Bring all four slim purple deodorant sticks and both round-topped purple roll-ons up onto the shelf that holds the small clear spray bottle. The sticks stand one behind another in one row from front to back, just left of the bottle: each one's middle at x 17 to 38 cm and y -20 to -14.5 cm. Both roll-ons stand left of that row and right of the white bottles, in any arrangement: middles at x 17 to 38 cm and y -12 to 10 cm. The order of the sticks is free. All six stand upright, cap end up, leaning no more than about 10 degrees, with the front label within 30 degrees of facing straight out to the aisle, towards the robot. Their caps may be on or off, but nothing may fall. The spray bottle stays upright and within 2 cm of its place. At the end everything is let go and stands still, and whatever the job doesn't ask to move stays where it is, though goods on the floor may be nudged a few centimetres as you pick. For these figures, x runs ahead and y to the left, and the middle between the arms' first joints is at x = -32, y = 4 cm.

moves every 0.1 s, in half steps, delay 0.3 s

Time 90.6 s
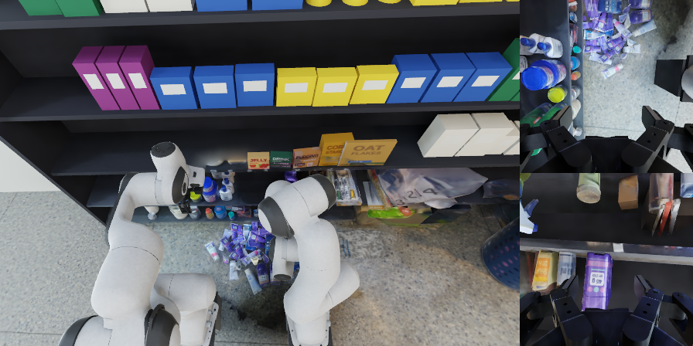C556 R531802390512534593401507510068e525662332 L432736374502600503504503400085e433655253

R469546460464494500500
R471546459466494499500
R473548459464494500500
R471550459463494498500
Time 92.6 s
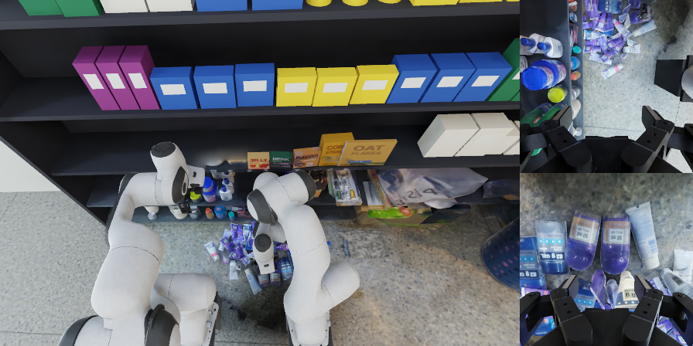C556 R505846343504600501402504480068e515682350 L432736374502600503504503400085e433655253

R497514492489498500500
R499520492487498500500
R496520495489498500500
R498512494492498501500
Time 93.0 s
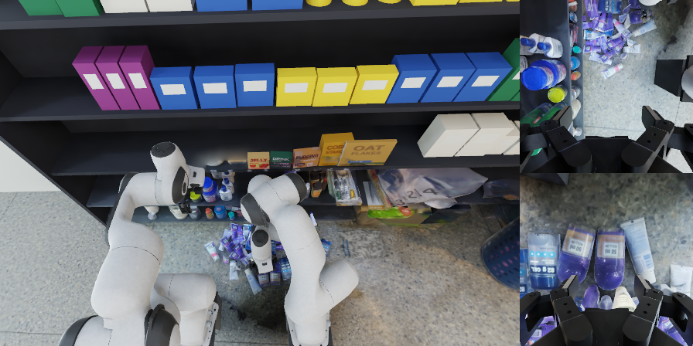C556 R504850340505599490402503478068e510689352 L432736374502600503504503400085e433655253

R496512495492498501500
R497514492491500499500
R499514496493500498500
R496506501
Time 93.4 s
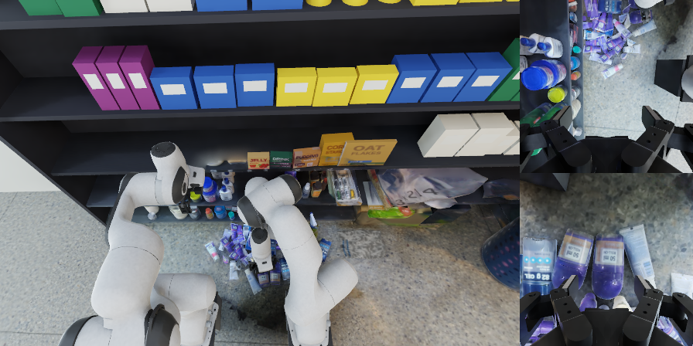C556 R503853338505598483403501477068e507694353 L432736374502600503504503400085e433655253

hold
hold
hold
hold
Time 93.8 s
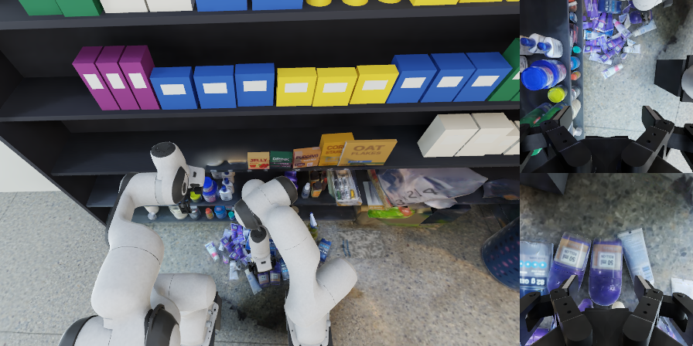C556 R503855337506598480403501477068e504698353 L432736374502600503504503400085e433655253

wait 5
R500528489504504499494
R499556479506510500494
R500556477506508498500
R504536486502504499500
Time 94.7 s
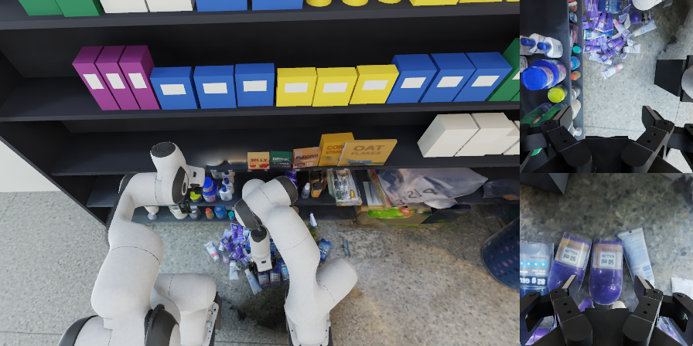C556 R503855338506598480403501477067e505698354 L432736374502600503504503400085e433655253

R498522501502502499500
R496524495
R504526492
R504520499
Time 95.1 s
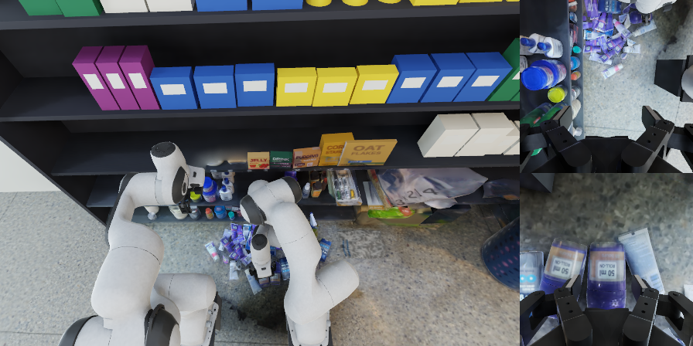C556 R503864335506598483402503481062e509704358 L432736374502600503504503400085e433655253

R500516500
R501520496
R501522496
R501514497502500499460
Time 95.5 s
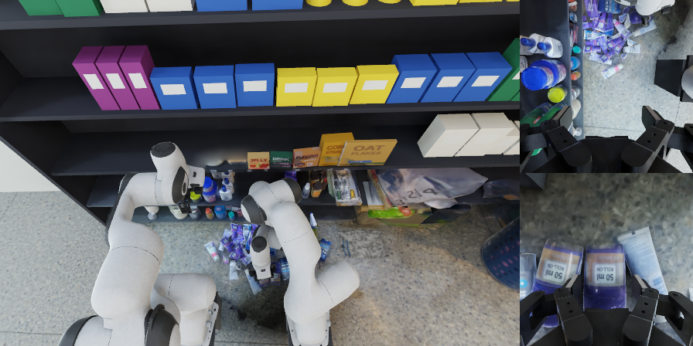C556 R503868334506598483402503482062e510708360 L432736374502600503504503400085e433655253

R502506499502500499460
R502502499500500500460
R501500497500500500460
R502500499500500500460
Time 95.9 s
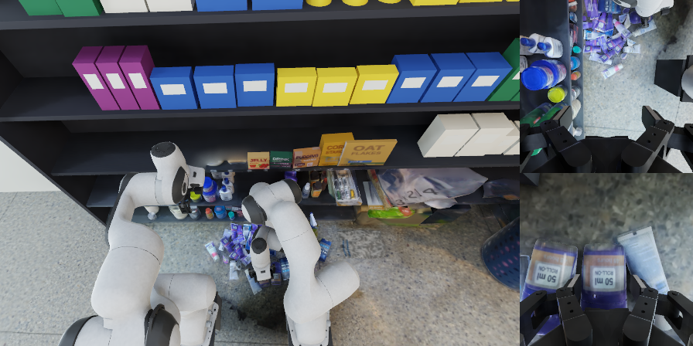C556 R503871333506598483402503482055e510711361 L432736374502600503504503400085e433655253

R502500499500500500460
R499500498
hold
hold
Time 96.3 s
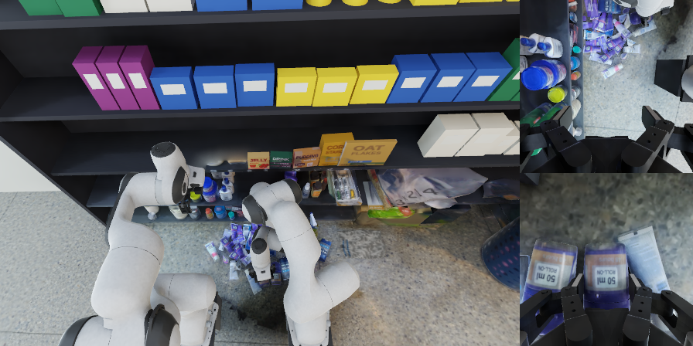C556 R503871333506598484402503482052e510710361 L432736374502600503504503400085e433655253

hold
R500456500
R500410500
R501376502
R501380502
R503438497
R504482499
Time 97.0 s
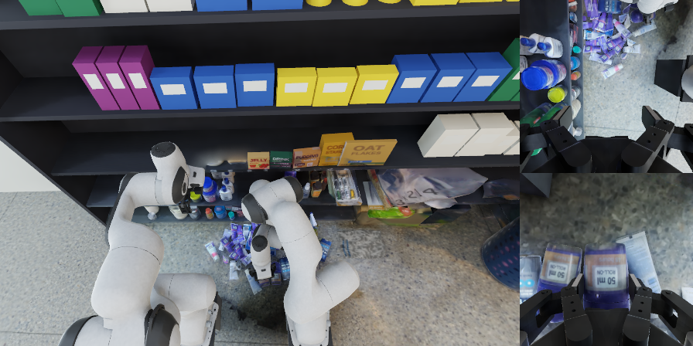C556 R503860333505598483402502482052e510702358 L432736374502600503504503400085e433655253

R504508501
R501506502
R495498504
R496498499
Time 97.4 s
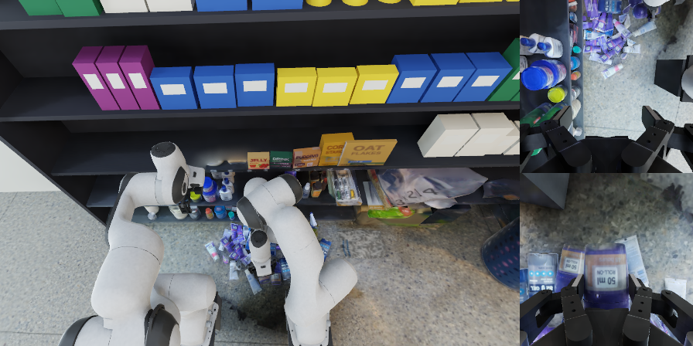C556 R503848333506598483402503482052e507689350 L432736374502600503504503400085e433655253

hold
hold
hold
hold
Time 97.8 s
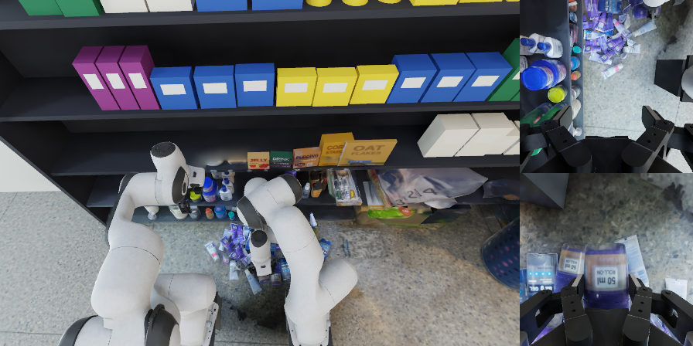C556 R503849333506598483402503482052e508688350 L432736374502600503504503400085e433655253

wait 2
R499472509516500503490
R497442516530502508490
R497426520539502509490
R502438525537502510490
R492460530537500508490
R483460531536500511490
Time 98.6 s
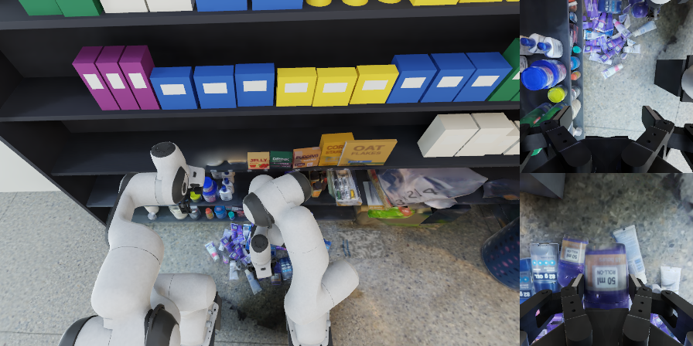C556 R502844335504600494402502483052e513682348 L432736374502600503504503400085e433655253

R490456537537502508490
R491456541537504508490
R490460544537504508490
R486460545535502509490
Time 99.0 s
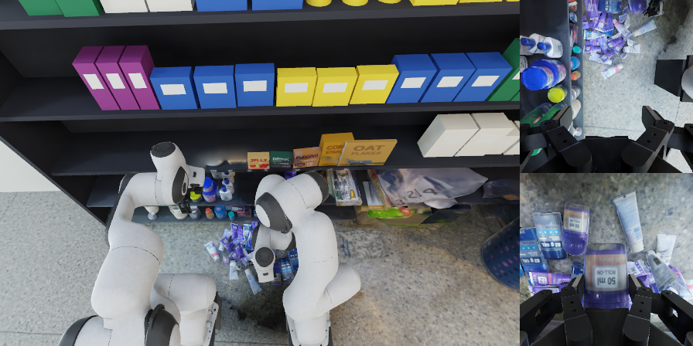C556 R501832343497597524401501484052e523666338 L432736374502600503504503400085e433655253

R484456552537502508490
R486454558536504506490
R483450565537506504490
R481448572537506502490
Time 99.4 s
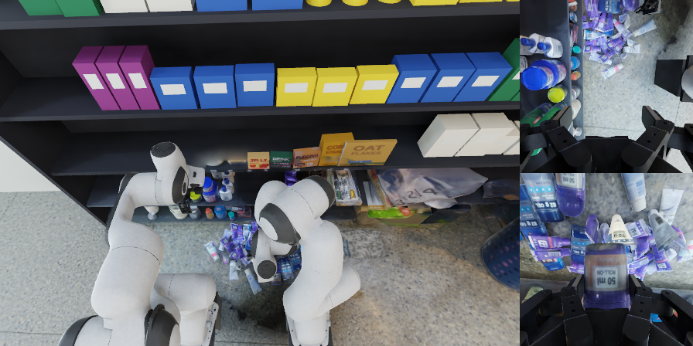C556 R499823353493587549401500486052e524659328 L432736374502600503504503400085e433655253

R479446579537506502490
R482446581535506503490
R482448581537506502490
R481450579537506502490
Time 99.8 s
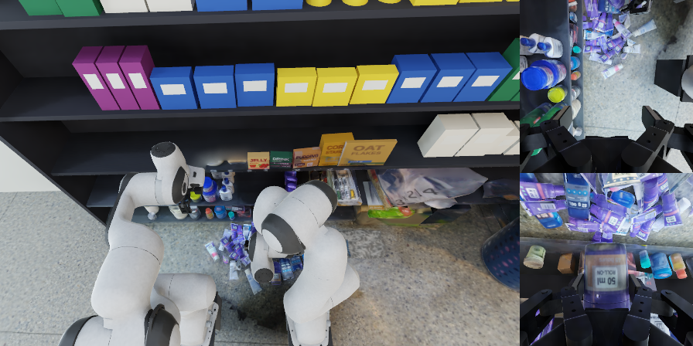C556 R497812368494570571400501490052e525656322 L432736374502600503504503400085e433655253

R482460570534504505490
R485468565530502506490
R491480548523502505490
R489484548521502505490
